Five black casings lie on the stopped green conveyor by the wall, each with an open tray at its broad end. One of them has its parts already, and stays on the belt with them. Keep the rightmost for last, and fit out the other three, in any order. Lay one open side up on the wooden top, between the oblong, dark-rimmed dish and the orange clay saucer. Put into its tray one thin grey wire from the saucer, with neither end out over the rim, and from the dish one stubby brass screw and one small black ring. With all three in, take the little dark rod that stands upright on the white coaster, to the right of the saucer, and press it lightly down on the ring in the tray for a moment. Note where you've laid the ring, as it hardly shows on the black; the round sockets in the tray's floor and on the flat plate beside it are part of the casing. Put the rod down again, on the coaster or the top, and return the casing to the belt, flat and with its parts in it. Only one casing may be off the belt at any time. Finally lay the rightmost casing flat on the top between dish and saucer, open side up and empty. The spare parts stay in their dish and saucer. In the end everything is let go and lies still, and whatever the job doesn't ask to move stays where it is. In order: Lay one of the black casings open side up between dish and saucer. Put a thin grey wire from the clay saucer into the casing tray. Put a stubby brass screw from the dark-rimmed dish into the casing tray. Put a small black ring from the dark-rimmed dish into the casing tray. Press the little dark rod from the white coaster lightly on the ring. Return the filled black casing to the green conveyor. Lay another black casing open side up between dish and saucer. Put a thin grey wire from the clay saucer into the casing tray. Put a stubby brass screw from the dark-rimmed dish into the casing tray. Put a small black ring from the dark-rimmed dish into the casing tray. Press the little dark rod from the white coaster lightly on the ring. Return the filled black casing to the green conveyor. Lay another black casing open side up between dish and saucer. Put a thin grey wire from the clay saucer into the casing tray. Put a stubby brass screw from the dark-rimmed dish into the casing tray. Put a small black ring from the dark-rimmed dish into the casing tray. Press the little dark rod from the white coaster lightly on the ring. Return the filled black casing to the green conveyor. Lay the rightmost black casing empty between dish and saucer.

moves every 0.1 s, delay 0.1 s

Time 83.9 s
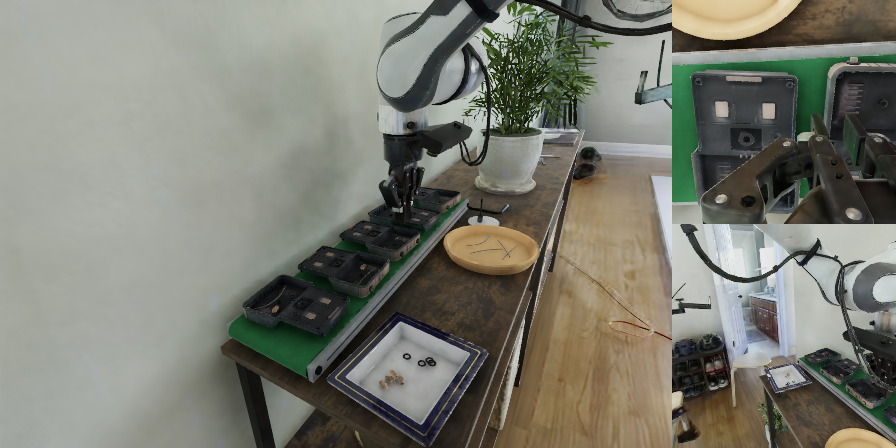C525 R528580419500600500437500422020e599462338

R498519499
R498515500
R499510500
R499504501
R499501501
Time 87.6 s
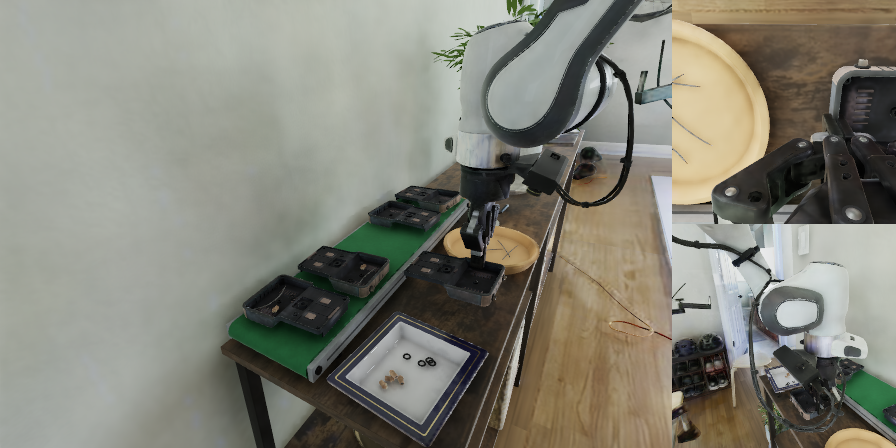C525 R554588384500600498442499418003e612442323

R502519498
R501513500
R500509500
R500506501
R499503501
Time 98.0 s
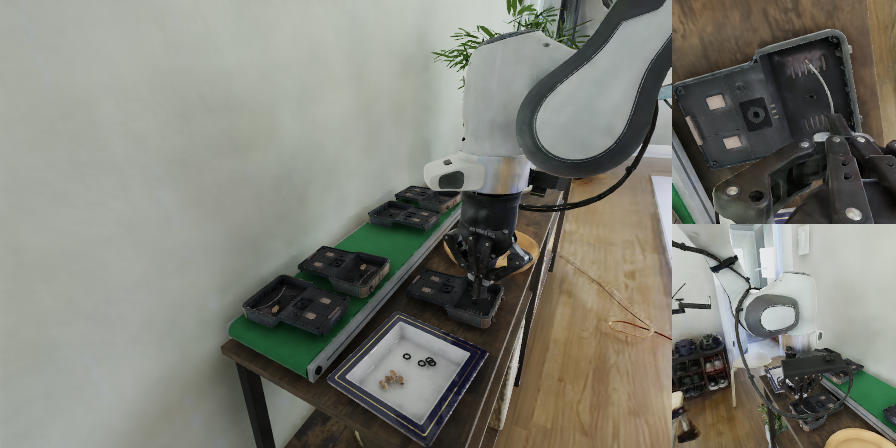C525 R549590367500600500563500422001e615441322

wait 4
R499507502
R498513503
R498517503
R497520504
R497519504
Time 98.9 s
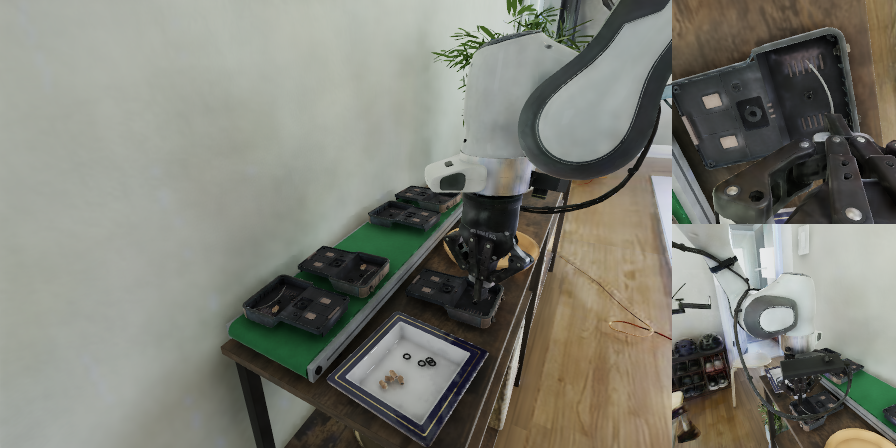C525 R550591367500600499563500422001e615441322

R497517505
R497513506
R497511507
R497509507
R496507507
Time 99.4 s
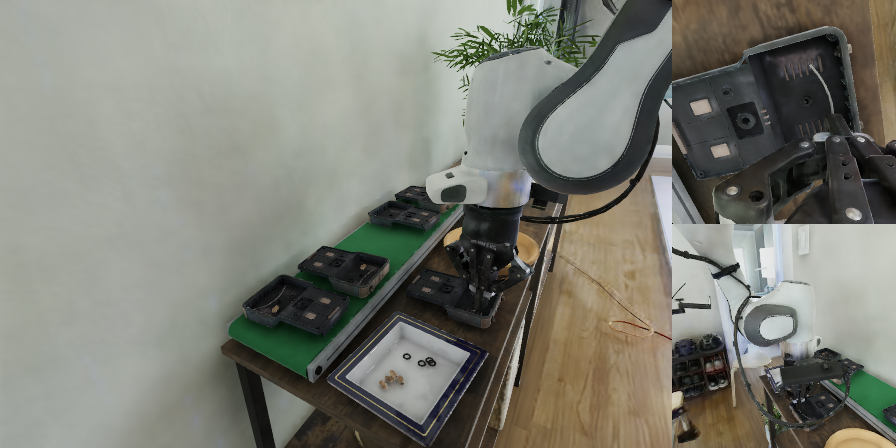C525 R550595366499600498563499422001e613443324

R496507507
R496506507
R496506507
R496506506
R496505504
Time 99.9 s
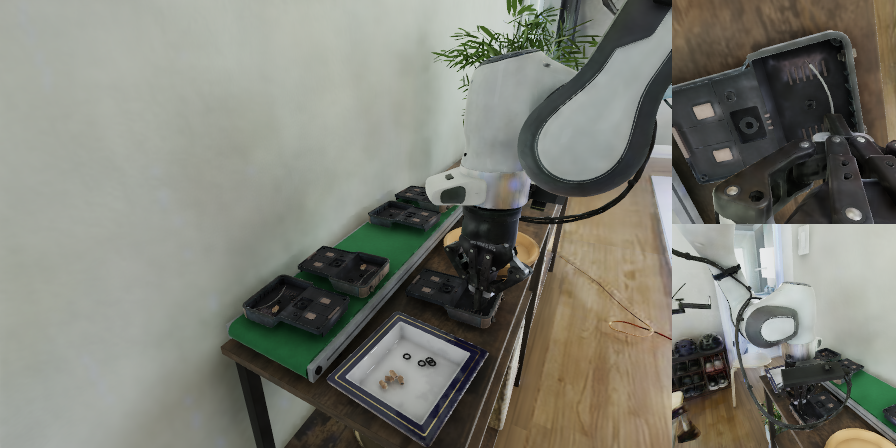C525 R550595367499600499563500423001e613443324

R496503502
R498501500
hold
R501498499
R501498500
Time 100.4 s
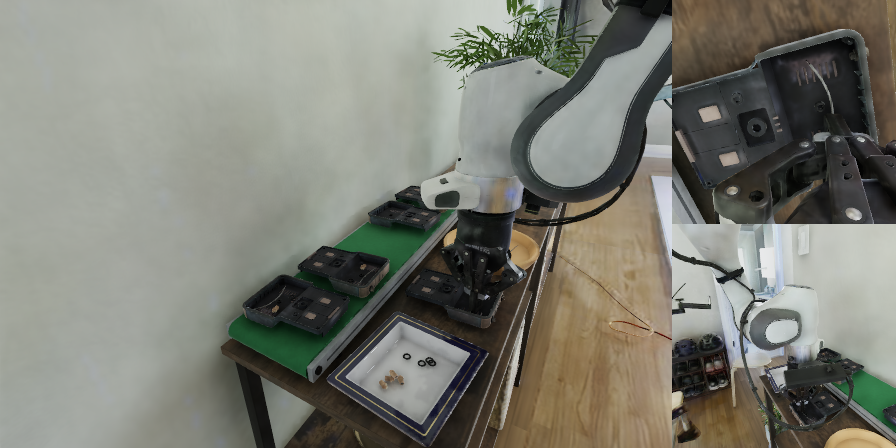C525 R549597368500600499563500422001e611444325

R501498500
R501498500
R501498499
R501498499
R501498499
R501498499
R501498499501500500514
R501498499501500500511
R501487499500500500510
R502475499
R501471497
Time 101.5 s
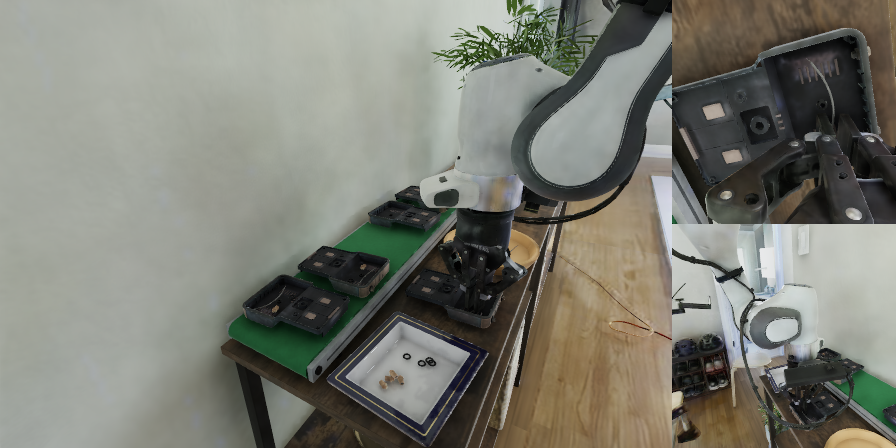C525 R548595369499600500563501422012e612444325

R501471493499502499500
R489480478498508499500
R477489465497515499500
R458497447497524499500
R443500436497530499500
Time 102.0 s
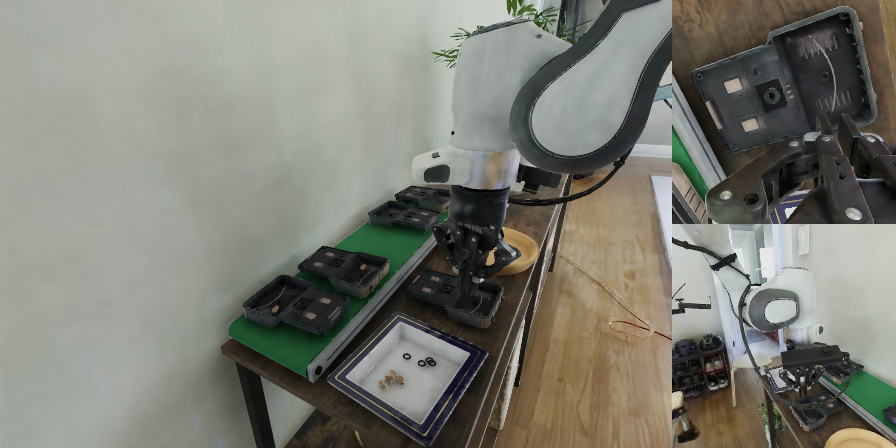C525 R543587366499600502555503417012e613441319

R433501432497534499500
R429503434497536498500
R438507447497532498500
R447510459497528498500
R466518477497520497500
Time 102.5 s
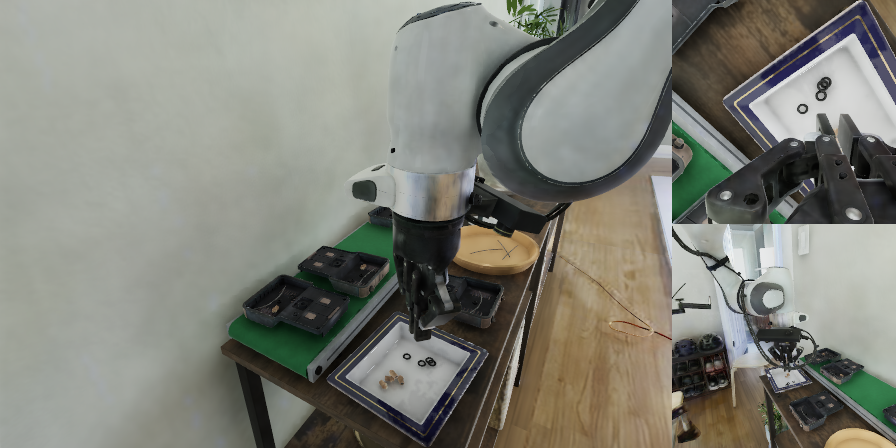C525 R519585340498600502518503402012e605442312

R480525490497513497500
R491523498497508497500
R496518502497504497500
R496512501498503498500
R496507500498502499500
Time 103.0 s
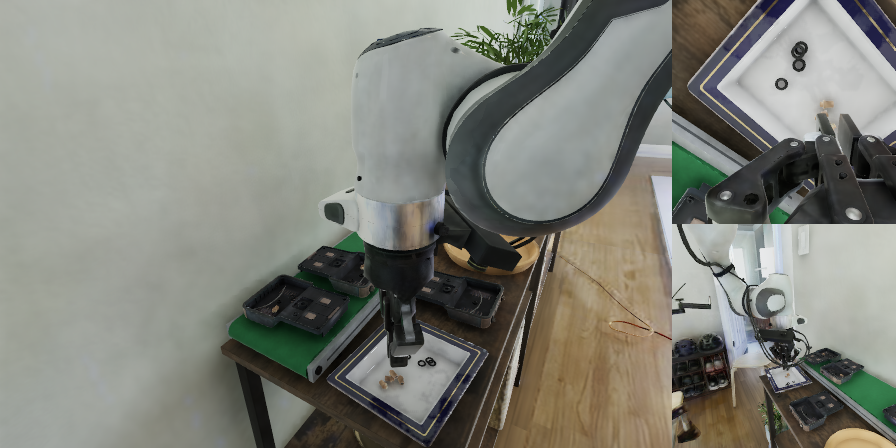C525 R513589336499600502505502400012e599446312

R497506498
R497506498
R498506498
R499505498
R500503499
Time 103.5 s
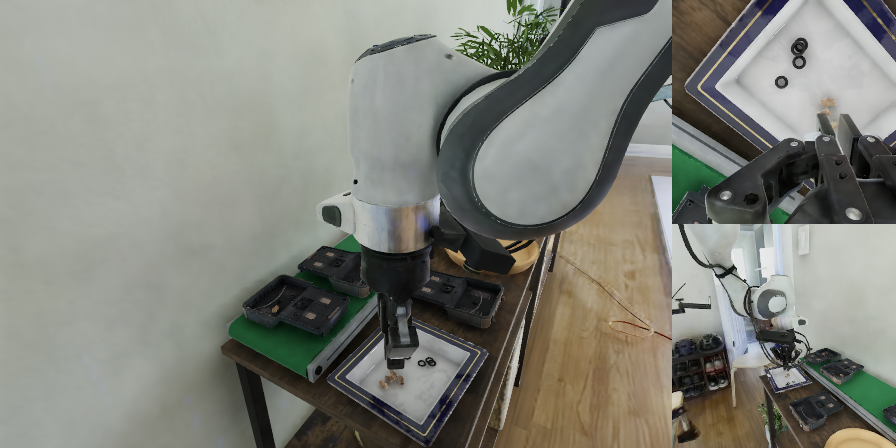C525 R512591336499600501503501400012e597448313

hold
hold
hold
hold
hold
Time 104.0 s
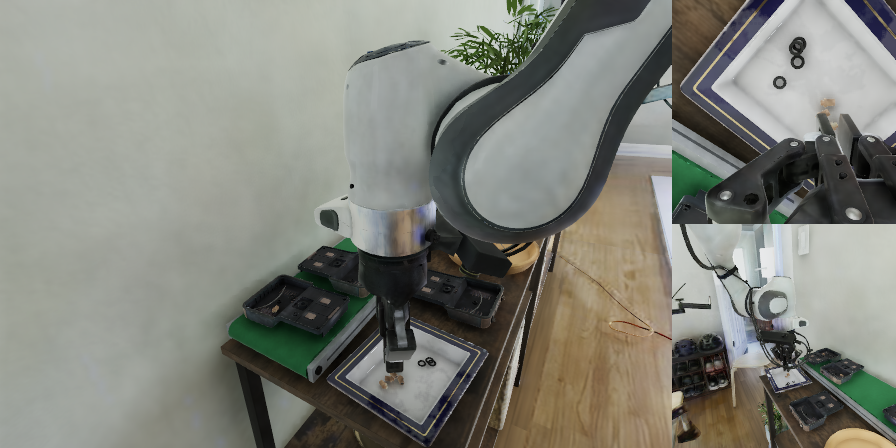C525 R512591336500600500503500400012e597448313

hold
hold
hold
hold
hold
R509502500500500500512
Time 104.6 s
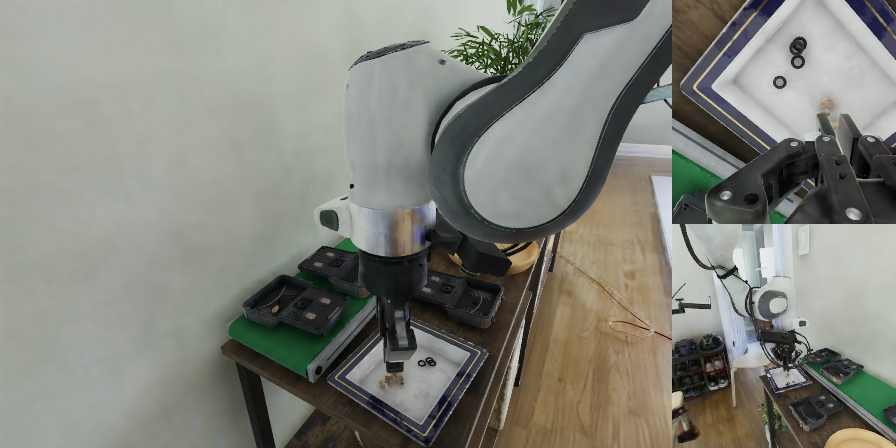C525 R512591336500600500504500400012e597448313

R516506500500500500512
R516506499500500500509
R512504499
R507502499
R503501499
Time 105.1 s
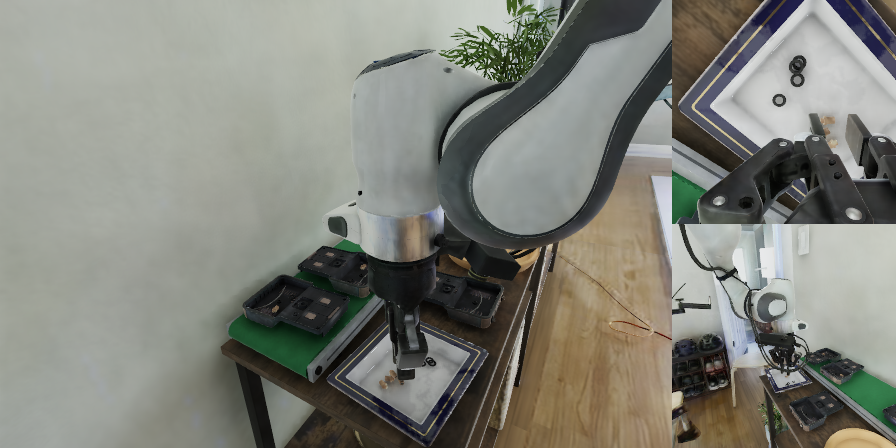C525 R515593336502600499504499400024e597448313

R503501499
R502502500
R502503500
R502503500
R501503500
R501503500
R500504500
R500504500
R500507500
R500509500
R500511500
R499512500
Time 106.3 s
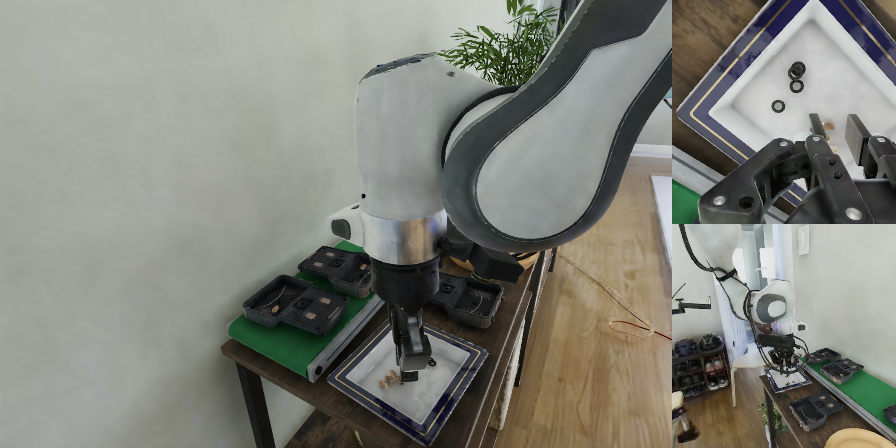C525 R516594336502600499503499400024e596448313

R499512500
R499511500
R498510500
R498509500
R498507500
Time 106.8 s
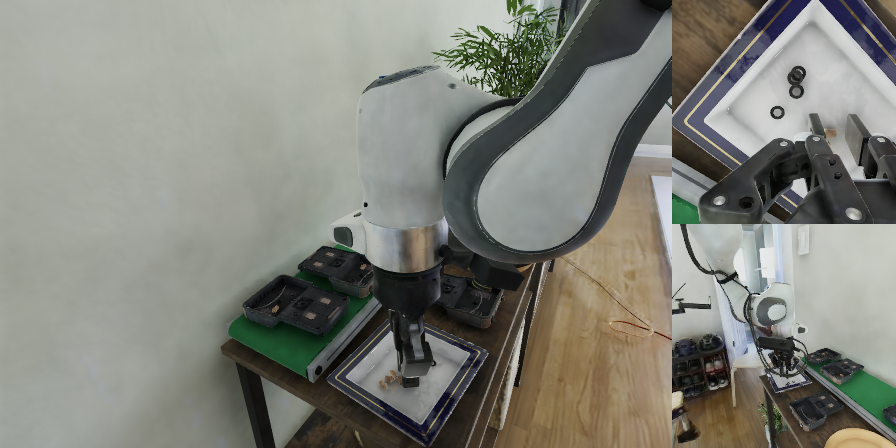C525 R516596336502600499503499400024e596449314

R498506500
R497505500
R497505500
R497505500
R499505500
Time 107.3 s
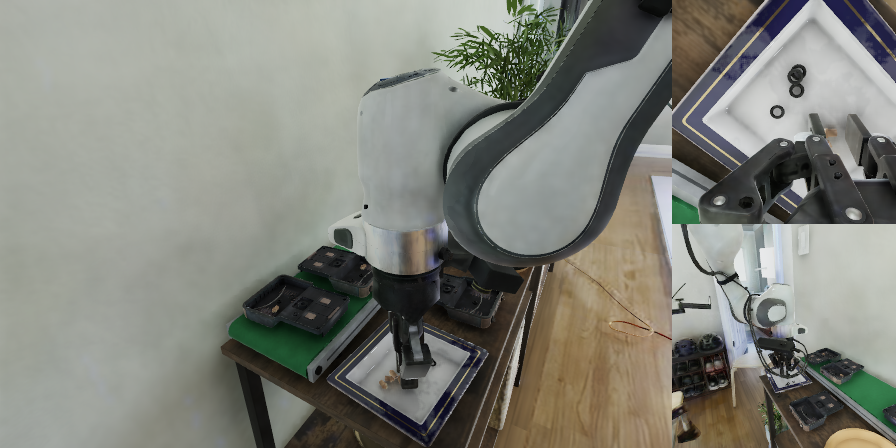C525 R516597336501600499503499400024e595450314

R501504500
hold
hold
hold
hold
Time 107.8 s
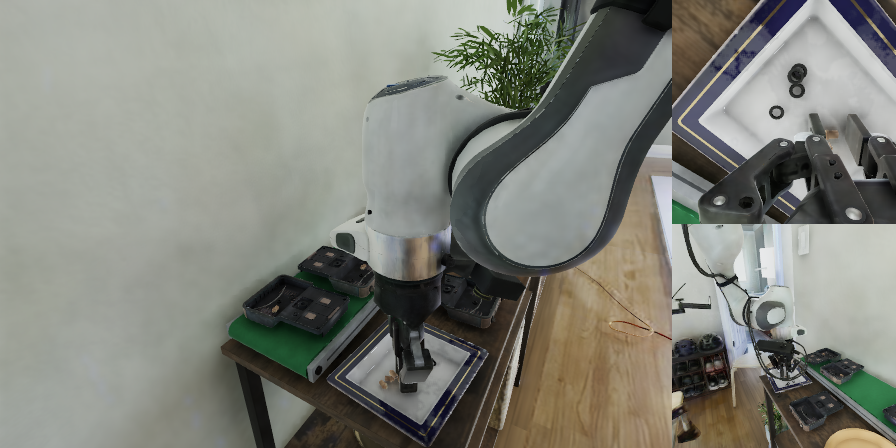C525 R516598336500600500504500400024e595450314

R500499500500501500477
R501499500500501500477
R501499500500501499479
R501499499500500499489
R501486499500500499489
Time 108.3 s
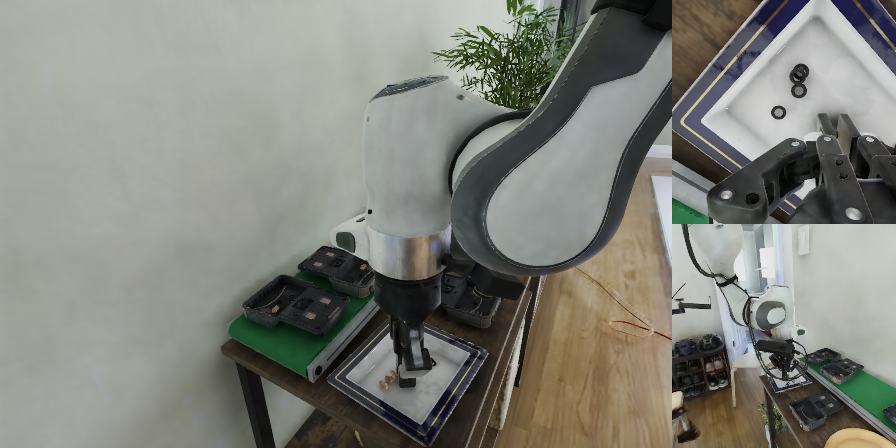C525 R516598336500600500504500400011e595450314

R501474499500500499489
R502464500
R504458500
R516466510499505499490
R528478519498510499490
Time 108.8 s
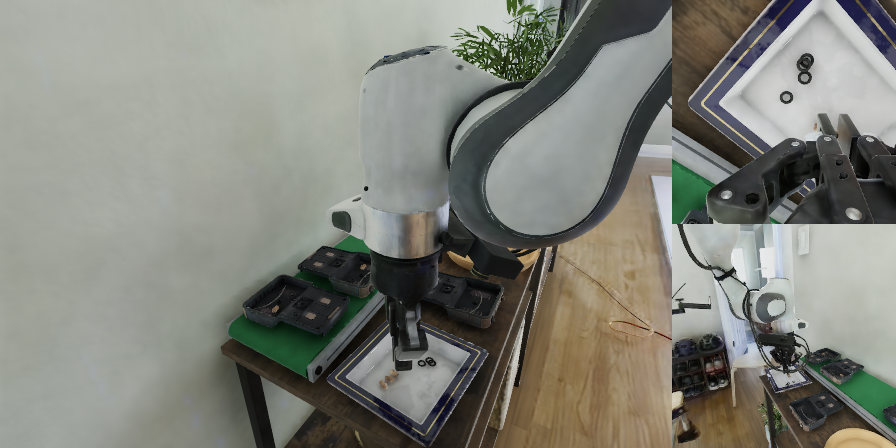C525 R515591338499600502503502400011e598447313

R548488539498517499490
R562493555498522499490
R568494564498525499490
R567493565498526501490
R555493553499523502490
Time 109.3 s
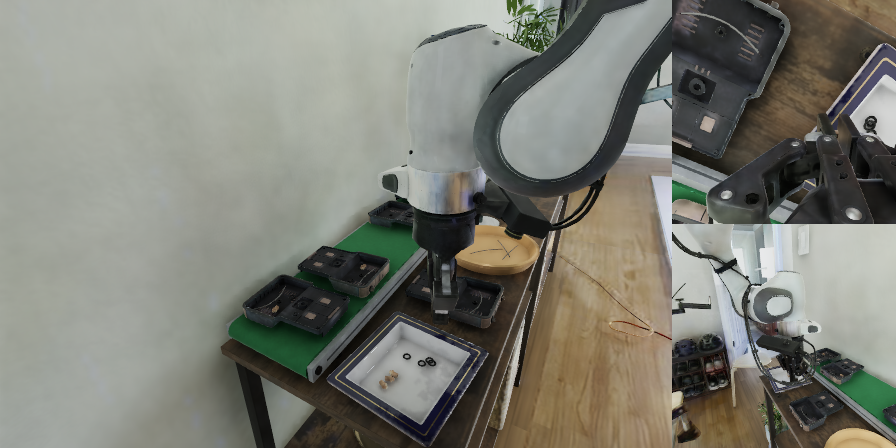C525 R533589356502600501480501402011e606443315

R543493541499518502490
R525493521499511502490
R511493508499507502490
R501503499499503502490
R498512497499502502490
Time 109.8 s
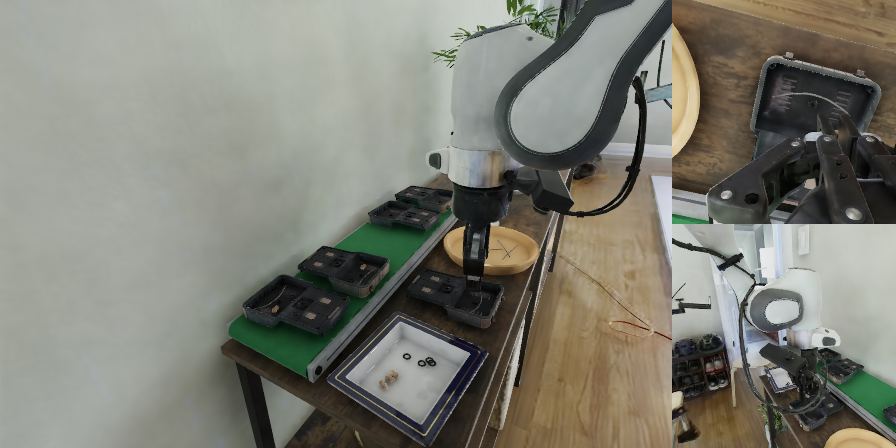C525 R548588370502600501462502407011e611441318

R498519497
R497524498
R496521498
R496516499
R495511500
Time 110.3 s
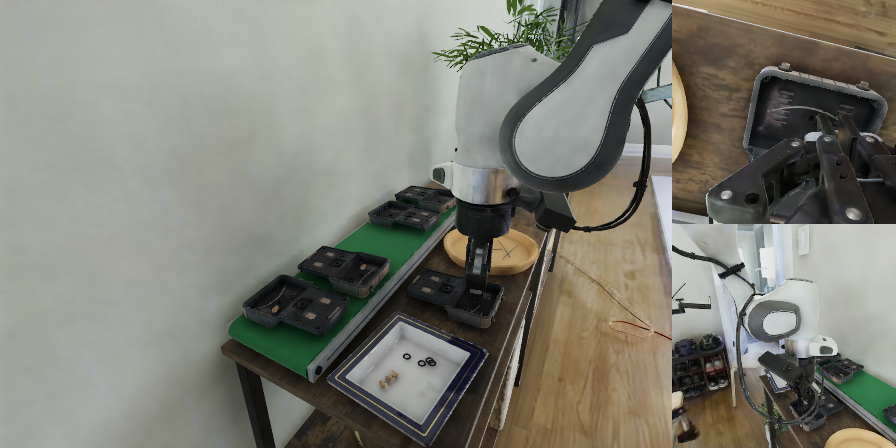C525 R549594369501600501462501408011e609443320

R495507501
R494504501
R494502501
R494501501
R494501501
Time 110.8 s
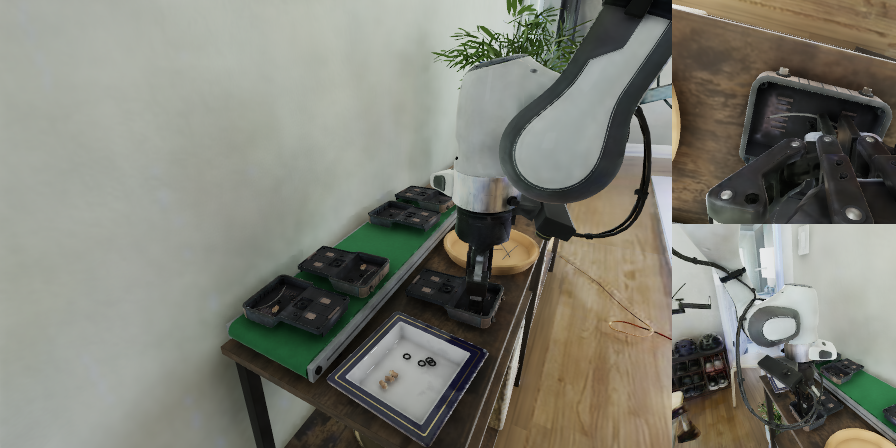C525 R549596369501600501462501408011e608444321

R494501501
R495501501
R495501501
R496501501
R497501501
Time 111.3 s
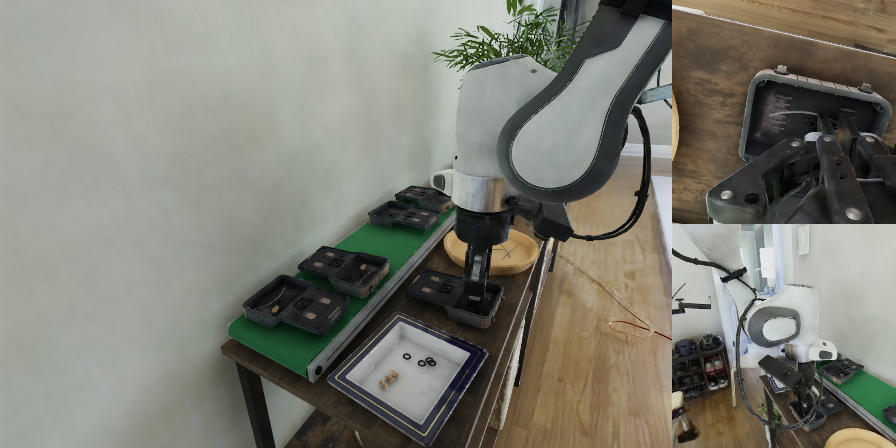C525 R548596369500600500460500408011e608444321

hold
hold
hold
hold
hold
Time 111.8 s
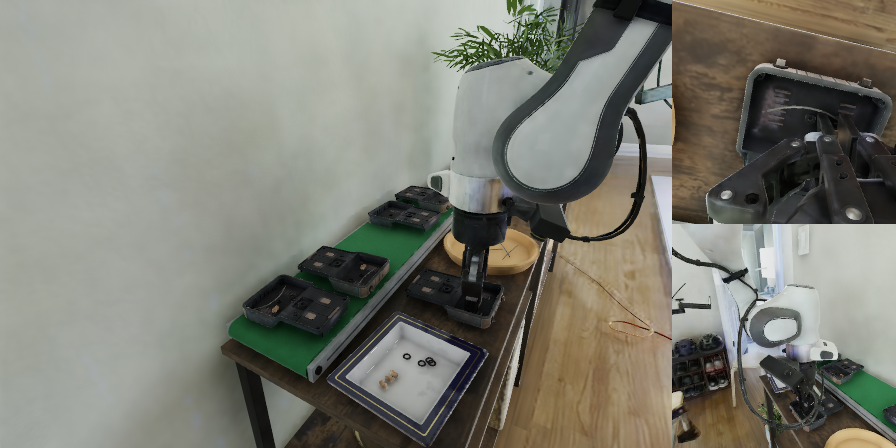C525 R547597369500600500461500408011e607445322

hold
hold
hold
hold
R500499499500500500514
R500499499500500500509
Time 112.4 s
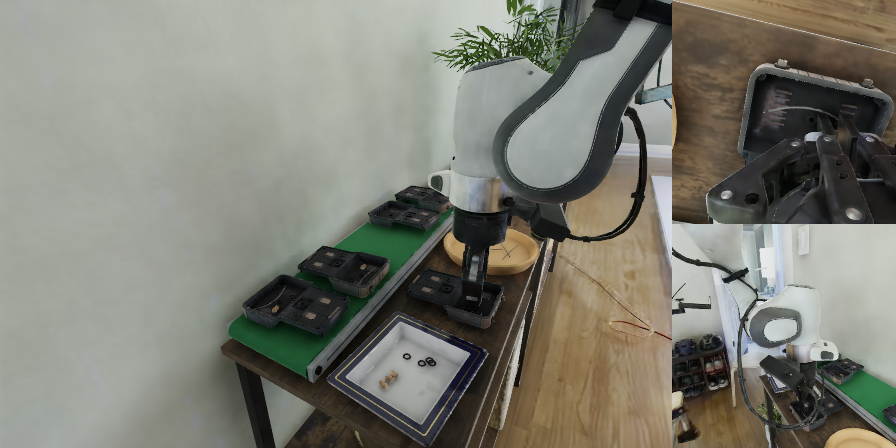C525 R548597369500600500461500408011e607445322

R500488500500500500509
R501478500
R501471500
R503466498
R496473490499501499500
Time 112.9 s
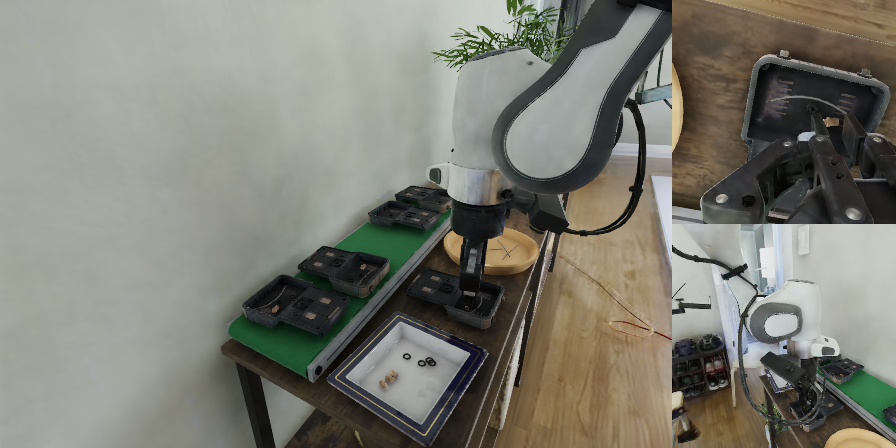C525 R546593370499600501461500408020e608443321

R488482483
R470490469499504499500
R455495458499507498500
R442497451499509498500
R436500449499509498500
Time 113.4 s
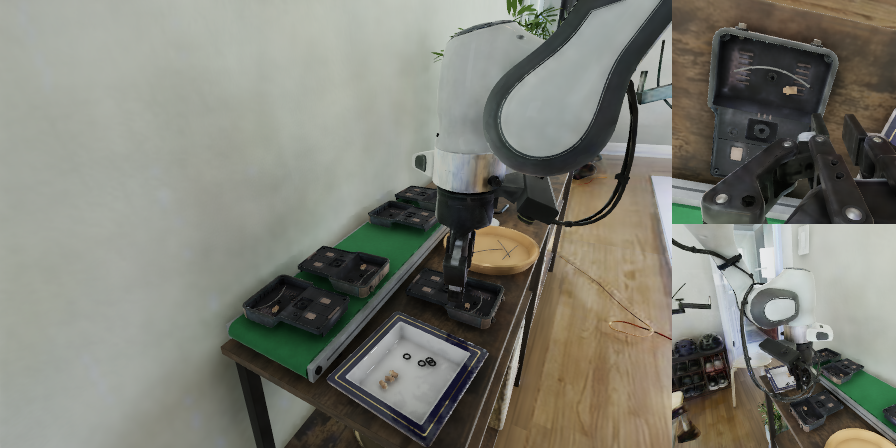C525 R537587362498600500459499409020e609442317

R443503458500508498500
R453506468500508497500
R471513483500506497500
R485518493501504497500
R495516500501503497500
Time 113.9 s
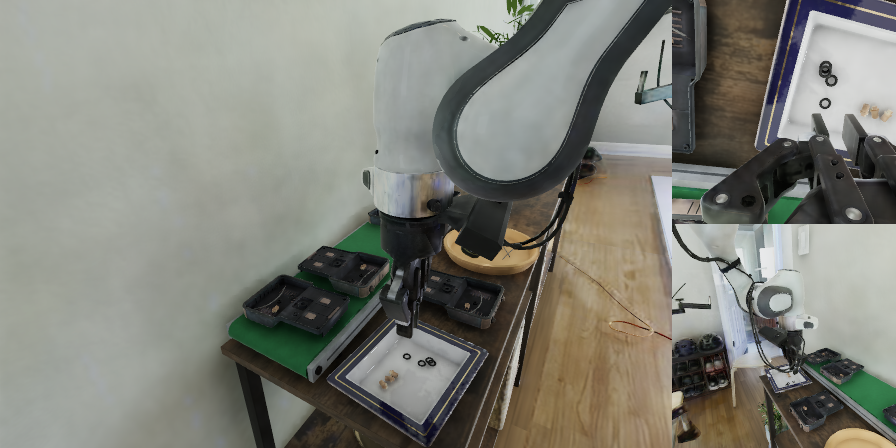C525 R518588347497600499452498412020e601445313

R499511503501503497500
R499505503502502498500
R499501503502502498500
R500500503
R501501503
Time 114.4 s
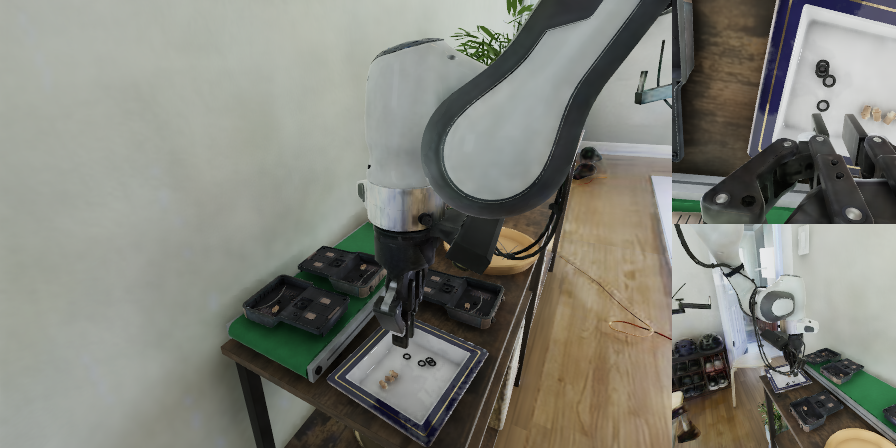C525 R517591346498600498451498413020e598447314

R501501502
R502501501
hold
hold
hold
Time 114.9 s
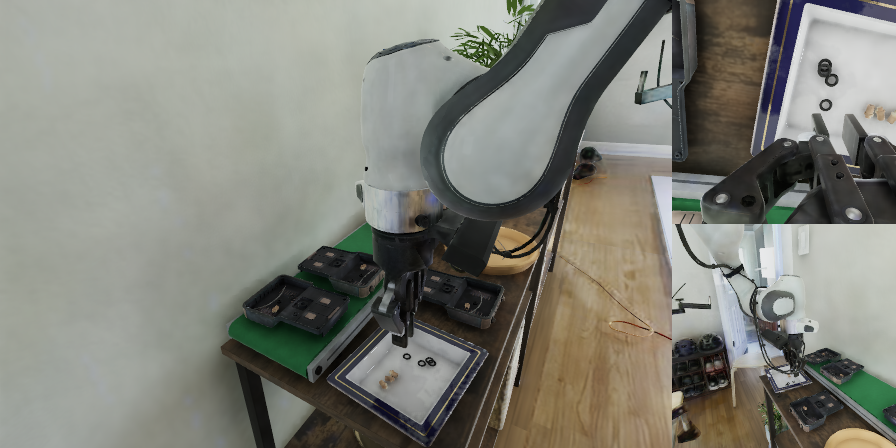C525 R517591347500600500450500414020e598448314

hold
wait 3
R502506499500500500506
R504513497500500500506
R504516497500500500505
R504518497
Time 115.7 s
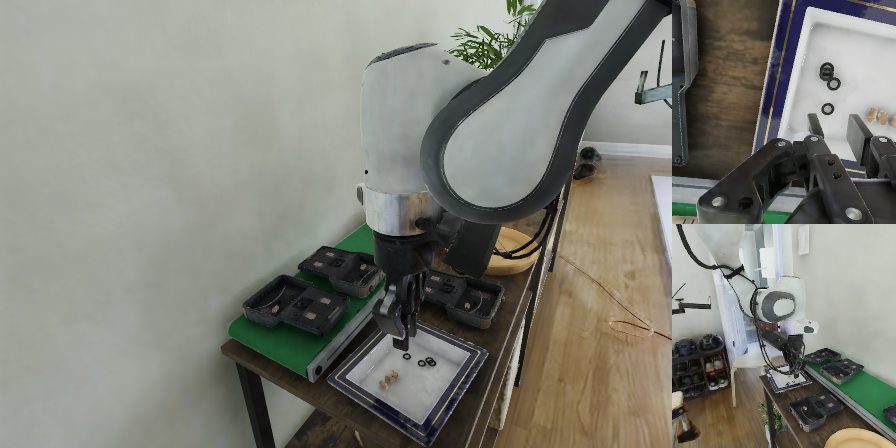C525 R518592347501600500450500414026e597448314

R501515499
R499513500
R497510501501500503500
R497508501501500503500
R496506501501500503500
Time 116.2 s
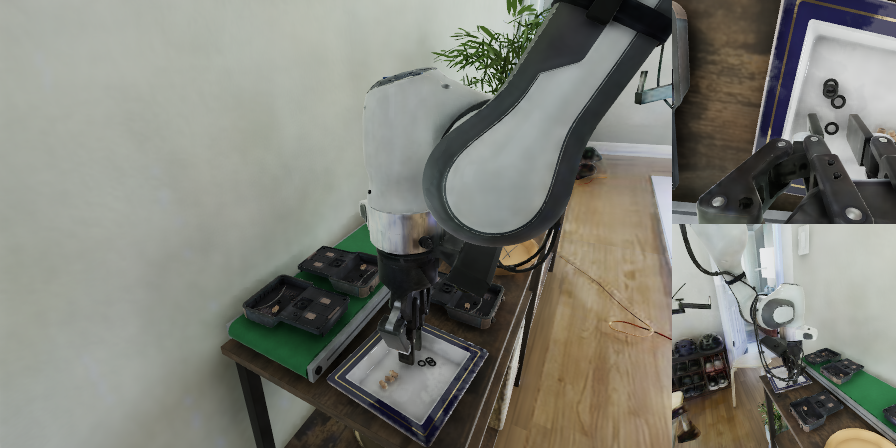C525 R519597346503600499450501413026e595450315

R496505501501500503500
R496503501501500503500
R496502502501500503500
R496502502501500503500
R496502502501500503500
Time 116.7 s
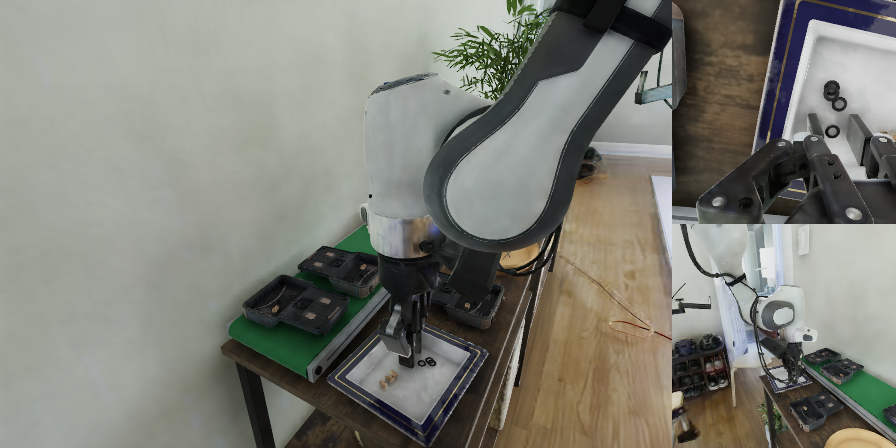C525 R519598346502600499450500413026e594451315

R498502501
hold
hold
R502501499
R502501499
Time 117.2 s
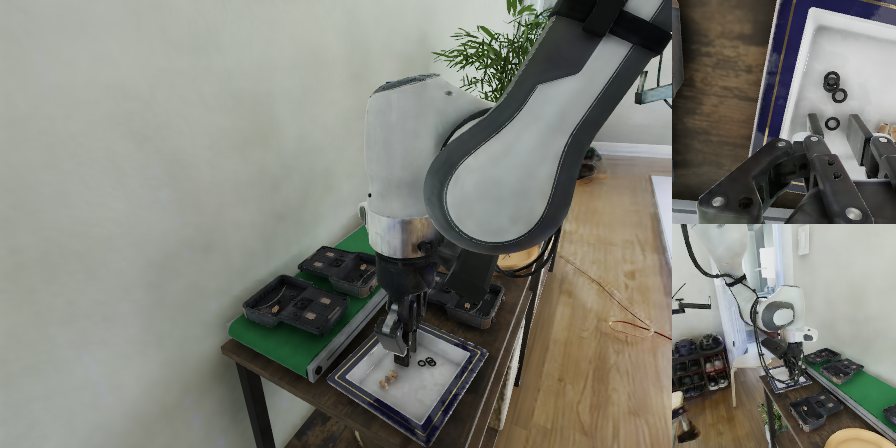C525 R517598346500600500450500413026e594451315

R503501499
R503501499
R503501499
R503501499
R503501499500500500474
R503501499500500500474
R503501498500500500477
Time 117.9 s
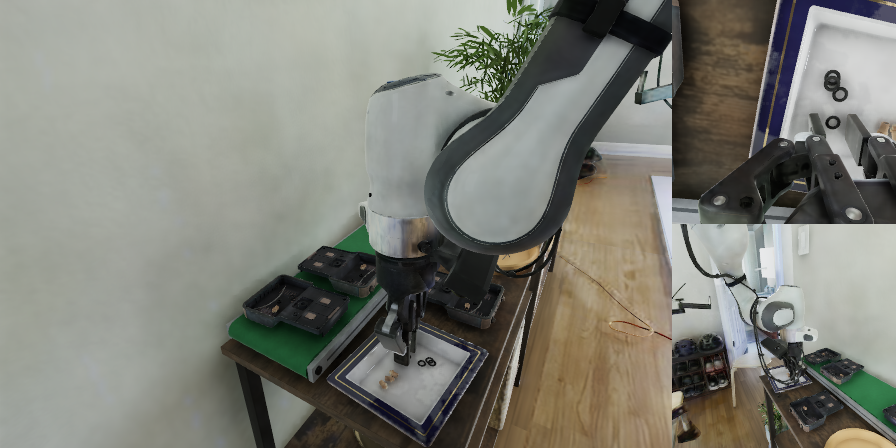C525 R517598347500600500450500414019e594451315

R503499496499499500487
R503486496499499499491
R503474496499499499491
R503463496499499499491
R504454495
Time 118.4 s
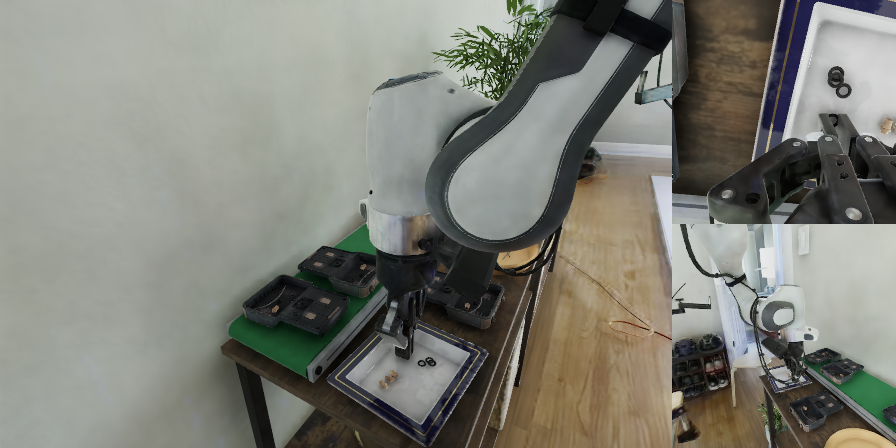C525 R517597348499600501450500414010e595450315

R515461503499500499491
R526471511
R547482530498502498491
R563488547498503498491
R572489559498504499491
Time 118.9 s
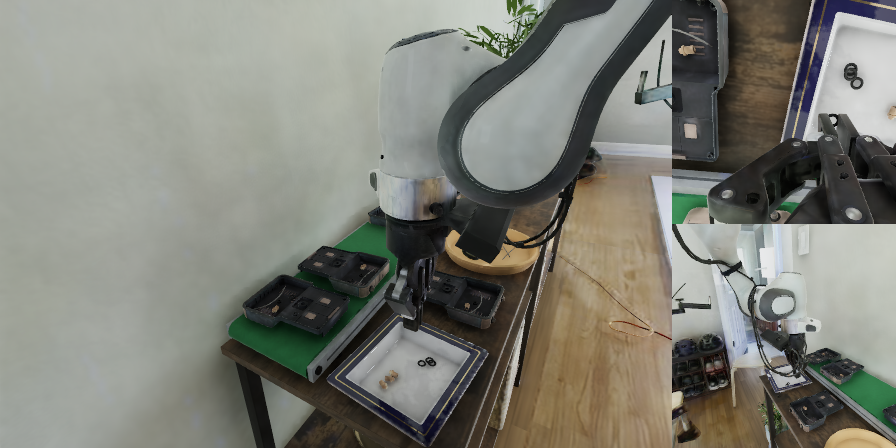C525 R523589353499600502448501414010e601445314

R574488561498504500491
R562488550498503501491
R549488538498502502491
R528488519
R513489506
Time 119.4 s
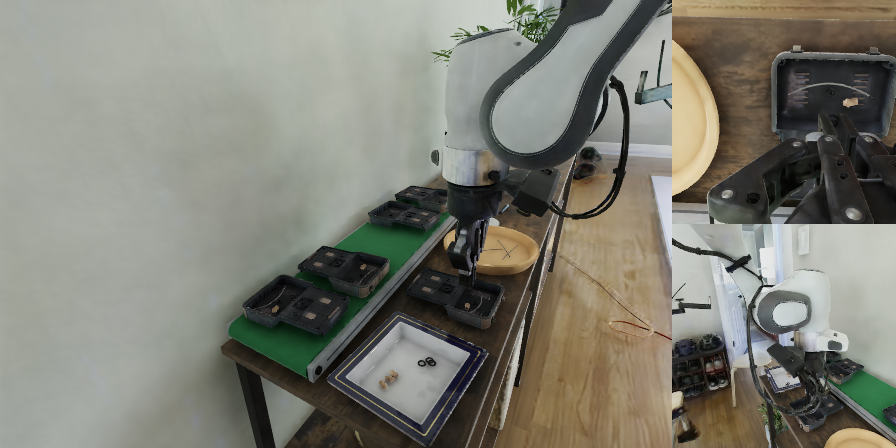C525 R548589376502600501443502418010e610443320

R502499498
R499508495
R498515496
R497520497
R496517497
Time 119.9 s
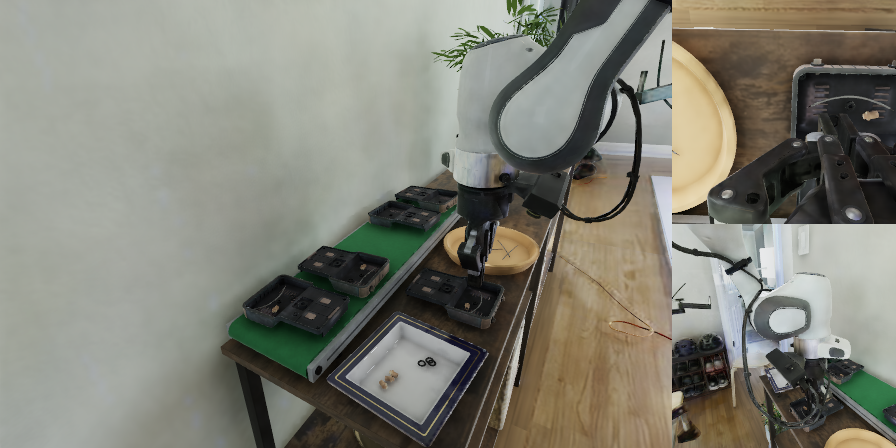C525 R551592377501600501443502418010e610443321

R496511497
R495505498
R494501499
R494498499
R494497499
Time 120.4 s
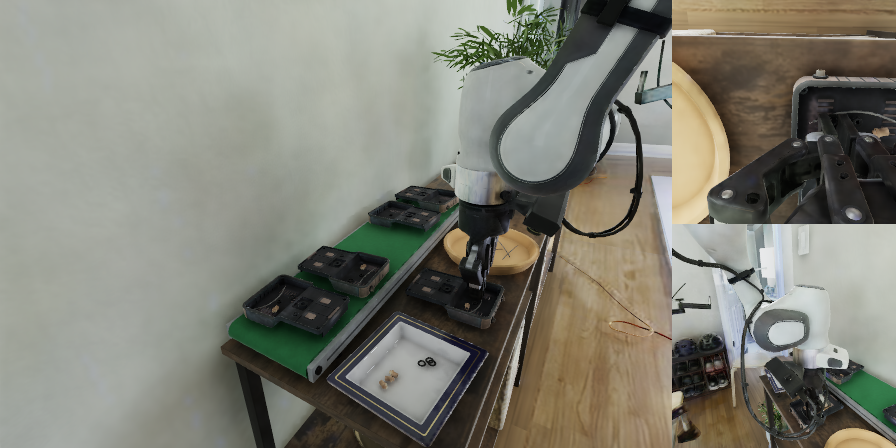C525 R552597377501600501443502418010e607445323

R494497499
R494497499
R494497499
R494497499
R495497500
R497498501
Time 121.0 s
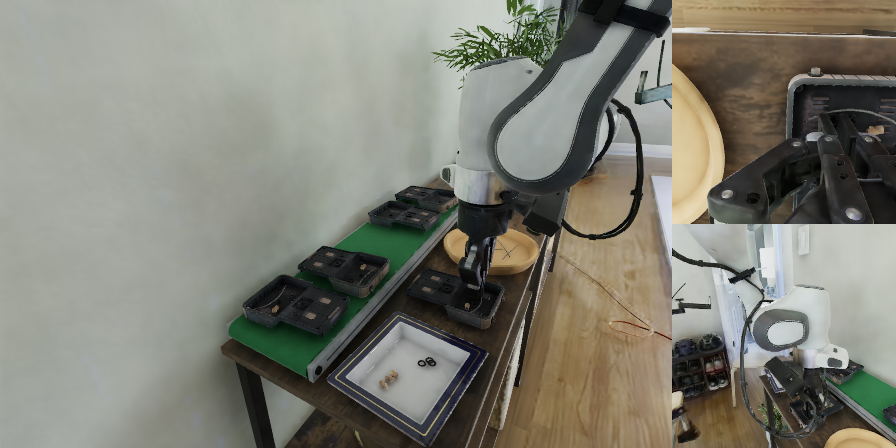C525 R551597376500600500444500417010e607445323

R499498502
R501499502
hold
hold
hold
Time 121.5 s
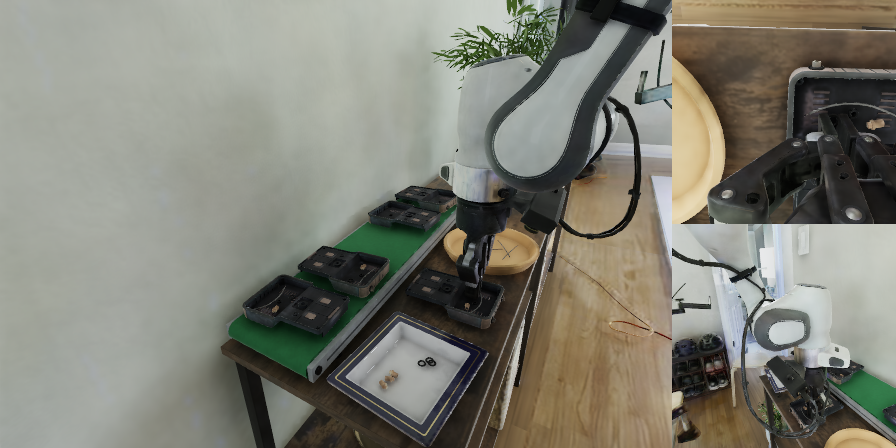C525 R551596377499600500444500417010e608445324

hold
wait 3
R501500499500501499514
R500499499500501499511
R500487500500501499511
R500475500
